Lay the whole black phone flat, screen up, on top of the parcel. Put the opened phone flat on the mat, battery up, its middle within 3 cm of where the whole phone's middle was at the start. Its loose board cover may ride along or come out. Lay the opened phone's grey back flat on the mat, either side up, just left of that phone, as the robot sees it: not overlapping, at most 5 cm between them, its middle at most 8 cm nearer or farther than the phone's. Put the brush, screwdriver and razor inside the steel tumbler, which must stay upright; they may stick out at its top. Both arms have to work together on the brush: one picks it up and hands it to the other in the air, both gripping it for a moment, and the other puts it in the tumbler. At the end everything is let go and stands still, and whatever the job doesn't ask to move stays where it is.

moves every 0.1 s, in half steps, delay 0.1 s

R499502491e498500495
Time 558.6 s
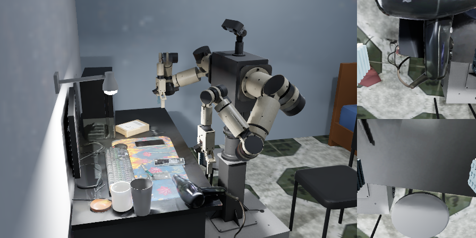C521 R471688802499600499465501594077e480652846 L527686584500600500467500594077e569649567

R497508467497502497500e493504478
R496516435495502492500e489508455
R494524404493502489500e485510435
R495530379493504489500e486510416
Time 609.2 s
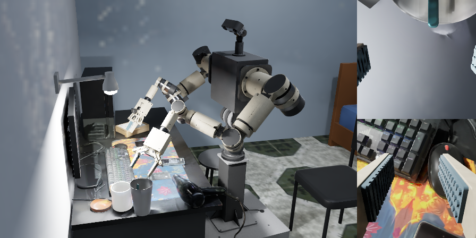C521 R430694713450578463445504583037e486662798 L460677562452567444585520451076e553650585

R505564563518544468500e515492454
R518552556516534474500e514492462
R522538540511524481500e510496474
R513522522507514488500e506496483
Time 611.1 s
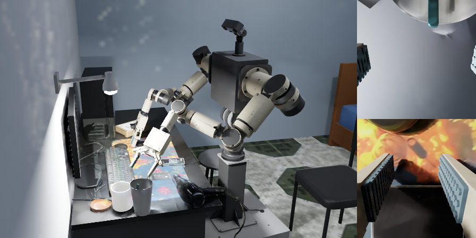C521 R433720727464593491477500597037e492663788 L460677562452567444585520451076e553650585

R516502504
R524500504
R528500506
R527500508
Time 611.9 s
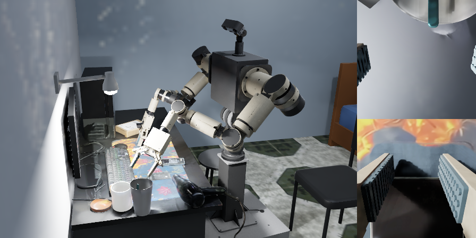C521 R441720729464593491477500597037e495668791 L460677562452567444585520451076e553650585

R528500506
R527500508
R527502508
R524502504
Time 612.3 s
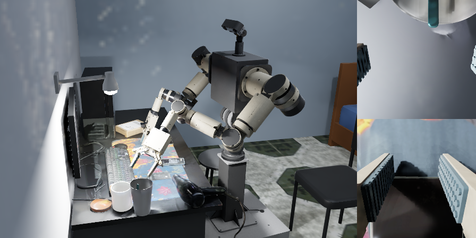C521 R448720731464593491477500597037e498671793 L460677562452567444585520451076e553650585

R524500504e502506511
R525500507e503508514
R525500507
R528500506
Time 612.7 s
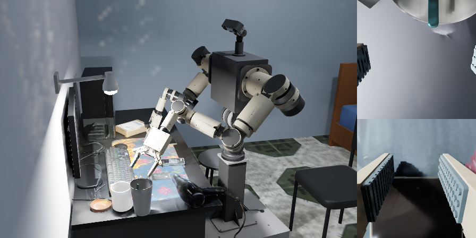C521 R453720732464593491477500597037e499673794 L460677562452567444585520451076e553650585

R528502506
R523502506
R523500506
R526500505
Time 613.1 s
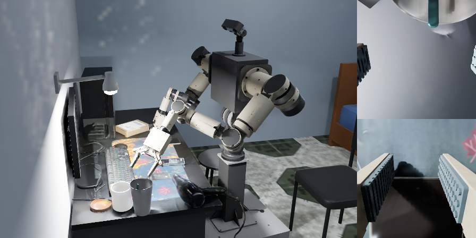C521 R458720733464593491477500597037e502675795 L460677562452567444585520451076e553650585

R528500506
R528500506
R528500506
R523500506
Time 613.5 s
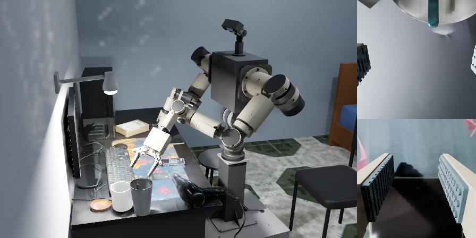C521 R464720735464593491477500597037e505677796 L460677562452567444585520451076e553650585

R523502506
R526502505
R528500506
R526500505
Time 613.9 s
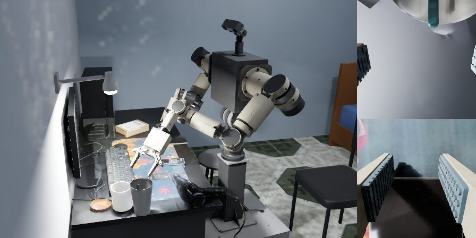C521 R469720736464593492477500597037e507679797 L460677562452567444585520451076e553650585

R524500504
R521500506
R516500504
R508500501
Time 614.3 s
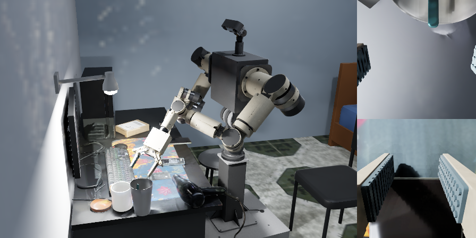C521 R474720737464593491477500597037e510681797 L460677562452567444585520451076e553650585

hold
R498488499e487494500
R496476501e482490496
R494472500
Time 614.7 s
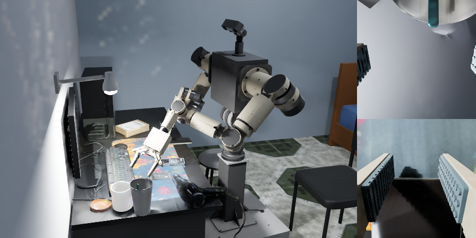C521 R474718737464593492477500597037e509680796 L460677562452567444585520451076e553650585

R494472498
R494472498
R497474497
R499486497
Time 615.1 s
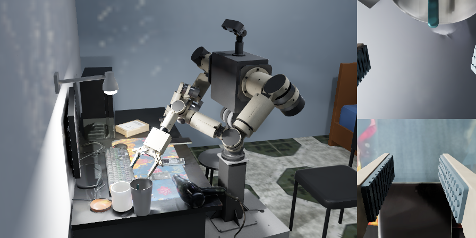C521 R473713737464593492477500597037e507678794 L460677562452567444585520451076e553650585

R498496499
hold
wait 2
R499500502501498503500e501502503
R495504507502498505500e504504506
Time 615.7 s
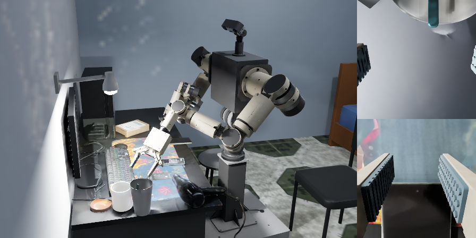C521 R473711737463593491476500597037e506677793 L460677562452567444585520451076e553650585

R489508513507498511500e507508509
R484512520511496517500e513512511
R483514524513496522500e518514515
R482512525514494524500e521516518
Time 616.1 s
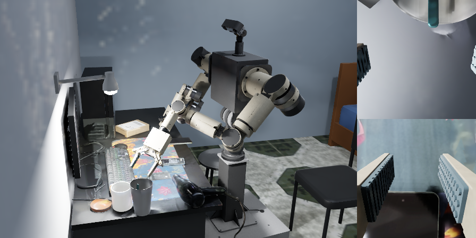C521 R470713740454589496475492596037e508679795 L460677562452567444585520451076e553650585

R484508526518490528500e524518522
R489506526520486533500e527520525
R496502522519484535500e530522528
R505494517519480535500e535520528
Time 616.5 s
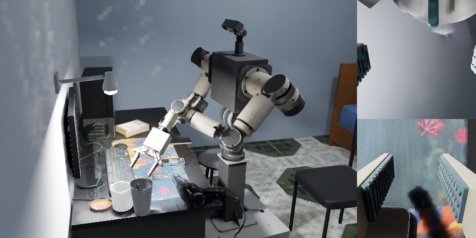C521 R466714746435576502472473592037e514683800 L460677562452567444585520451076e553650585

R514488509521476535500e537520528
R527484501520474537500e539520527
R541480492519472537500e542518530
R557478485517468534500e544516531
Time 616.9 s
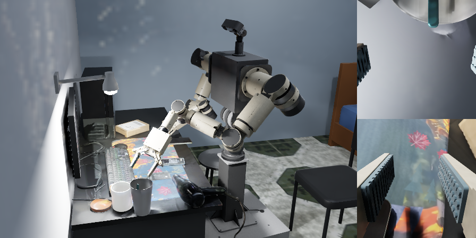C521 R470711747416554498467451581037e522687806 L460677562452567444585520451076e553650585

R570474479516466533500e543514533
R579470476514466533500e542512530
R591470473511466529500e542510530
R599470474507466526500e541508532
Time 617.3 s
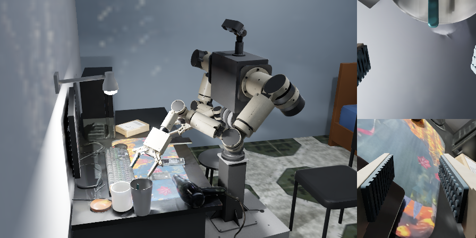C521 R485704742407532481463434566037e531690813 L460677562452567444585520451076e553650585

R602470478504466525500e538506531
R598470483503470522500e535504528
R592472487502474518500e532502522
R584474490502476513500e529502521
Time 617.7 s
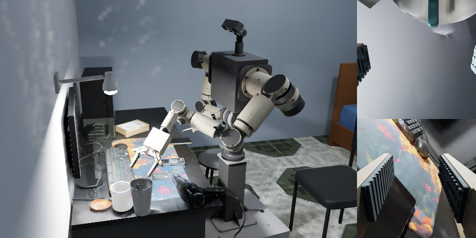C521 R506697737410516460462425555037e539692819 L460677562452567444585520451076e553650585

R570478494500480511500e521500518
R550484497499486508500e515500512
R530492498499492504500e511500506
R513498500e506500502
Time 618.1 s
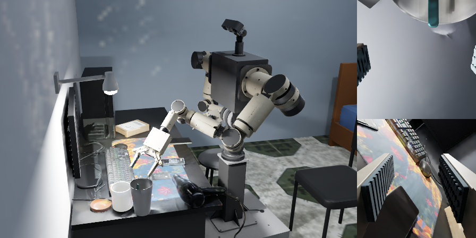C521 R519693736415510449461423550037e543692822 L460677562452567444585520451076e553650585

hold
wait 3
R508518501509498503500e499500497
R521562512529494515500e495500496
R527604531547492530500e488502498
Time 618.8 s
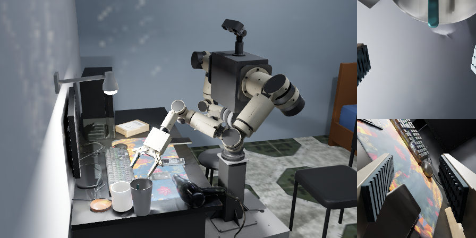C521 R521697737415511448463418544037e543692822 L460677562452567444585520451076e553650585

R516618550554492543500e484502496
R496600563552492549500e482502498
R484568560543494546500e483502500
R486536539526496533500e492502499
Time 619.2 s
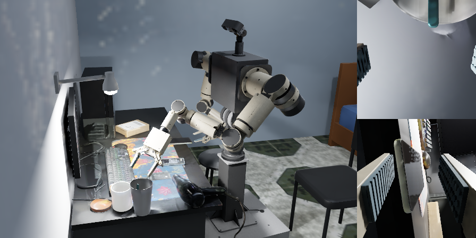C521 R522719748416504447490401508037e540692821 L460677562452567444585520451076e553650585

R493512514510498514500e498500499
R499502502
hold
hold
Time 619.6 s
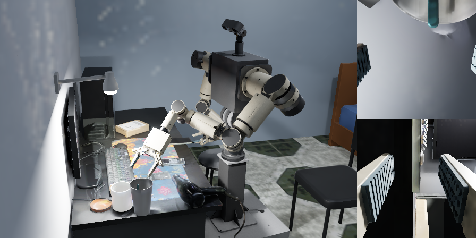C521 R521722751416500446500400500037e538692821 L460677562452567444585520451076e553650585

hold
R481500487e487500495
R447500466e462498488
R441498464e458496487
R470496483e479498492
R494498498
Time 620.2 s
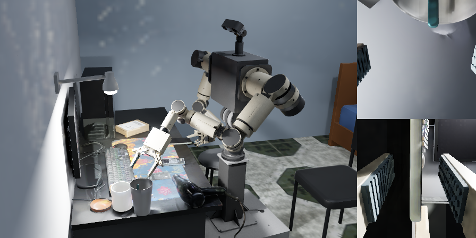C521 R513722746416500446500400500037e533692819 L460677562452567444585520451076e553650585

hold
hold
hold
R500500500500500500463
R500500500500500500463
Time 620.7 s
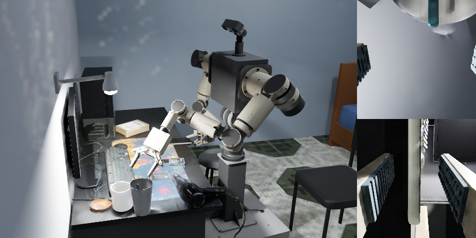C521 R512722746416500446500400500031e532692819 L460677562452567444585520451076e553650585

R500500500500500500475
R500500500500500500493
R500502500500500500493
R500502500500500500493
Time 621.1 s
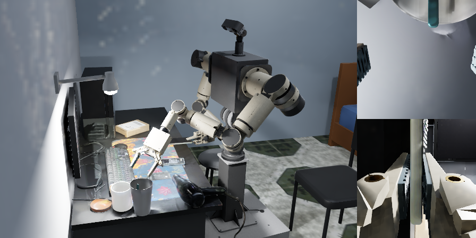C521 R512721746416499446501400500008e532692819 L460677562452567444585520451076e553650585

R498488499
R496476499
R494472498
R494472498
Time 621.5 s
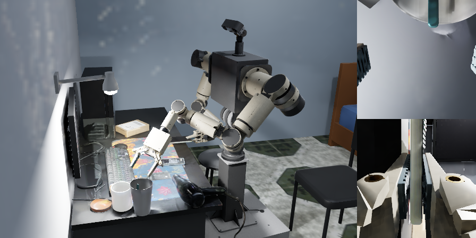C521 R512719745416500446500400500008e531691820 L460677562452567444585520451076e553650585

R496482499
R498494499
hold
hold
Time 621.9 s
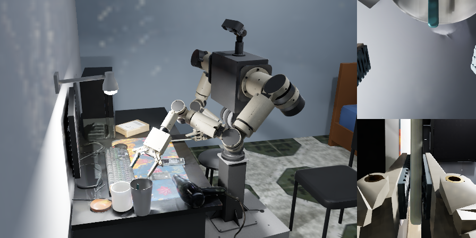C521 R511716745416500446500400500008e528691819 L460677562452567444585520451076e553650585

hold
R453474517501518503493e484496496
R376430555506550507493e456490486
R375424563507554505493e450486484
R445464529502524501493e476492491
R490494505
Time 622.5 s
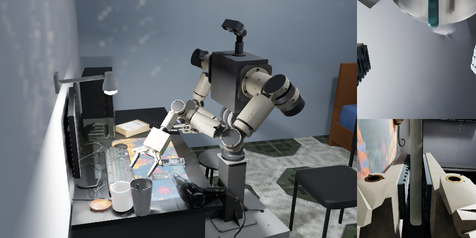C521 R492704755404499471503400496008e522689817 L460677562452567444585520451076e553650585

hold
hold
hold
R469504510501506498493e485496505
R390508539502524494493e449482518
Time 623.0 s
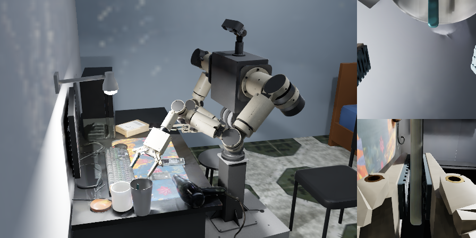C521 R490704755404499473502400495008e520688818 L460677562452567444585520451076e553650585

R315502575500542489493e414466530
R290484598492548486493e400452540
R318468595485542488493e412450538
R387470565488528493493e446464525
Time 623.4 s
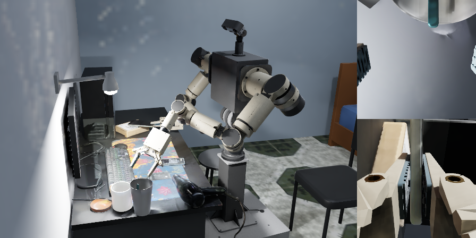C521 R453703772400508502492400499008e505682824 L460677562452567444585520451076e553650585

R457486525494512498493e480486508
R492498504
hold
hold
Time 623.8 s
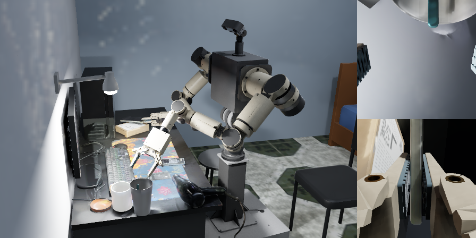C521 R443701777401510510490401504008e499678827 L460677562452567444585520451076e553650585

hold
R500512500e509506503
R500536500e526516505
R501542503e530518507
R501520503e516508504
hold
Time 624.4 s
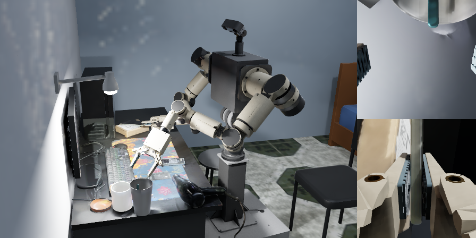C521 R443707777401510510490401504008e503681827 L460677562452567444585520451076e553650585

hold
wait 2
R500500500500500500540
R500500500500500500540
R500500500500500500538
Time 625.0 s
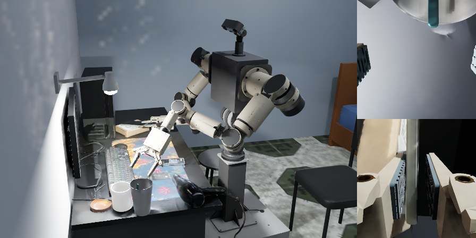C521 R443707777401510510490401504024e503681827 L460677562452567444585520451076e553650585

R500500500500500500519
R500500500500500500505
hold
hold
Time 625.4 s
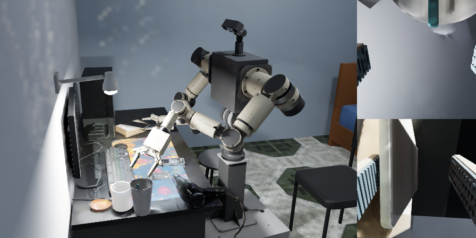C521 R443707777401510510490401504052e504681826 L460677562452567444585520451076e553650585

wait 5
R535500481e520512482
R601496452e556532446
R613494448e564532440
R556498474e534514472
R511502493
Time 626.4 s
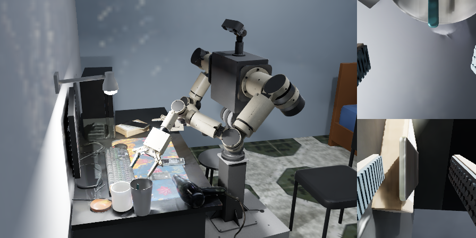C521 R460706770401510510491401504052e512686819 L460677562452567444585520451076e553650585

hold
hold
hold
L503510516508500496500e496500505
L516532561524502486500e485498522
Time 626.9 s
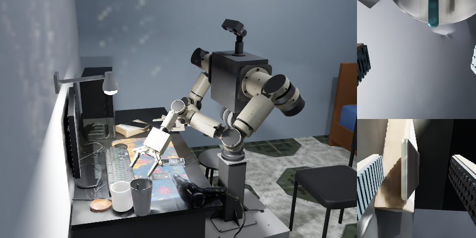C521 R460706769401510510490401504052e513686818 L460678563452568445585521451076e552649586

L530548622541508475500e473494544
L543546669553514466500e467490556
L554530686554522464500e467486560
L550510665545524470500e474488552
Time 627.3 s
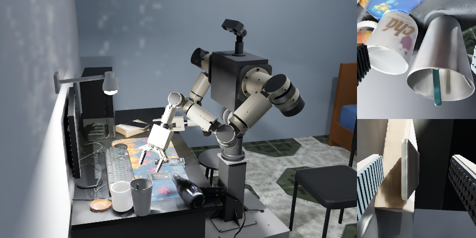C521 R460706769401510510490401504052e513686818 L468687591466591474585518451076e547648594

L535498609528518482500e483490536
L513496541510508495500e495496513
L502500507
hold
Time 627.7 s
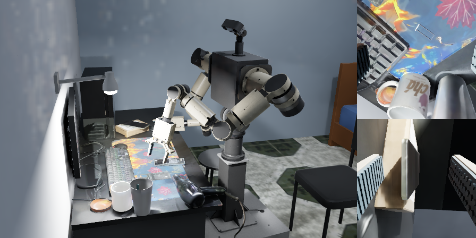C521 R460706769401510510490401504052e513686818 L474687610475597493582517445076e544647601

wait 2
L501508509505498498500e500500500
L505534534517496495500e505510498
L512562566531492492500e515526495
L523582596543486486500e521536495
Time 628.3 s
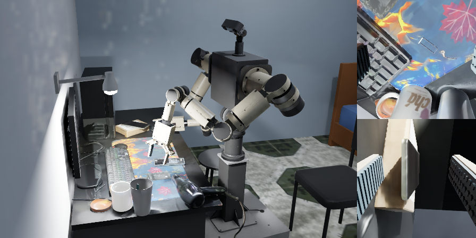C521 R460706769401510510490401504052e513686818 L475693616478597503583521449076e545649600

L532588616554480481500e526544493
L543582626559472477500e533550491
L547566628562466471500e536550490
L547548623560464469500e537546492
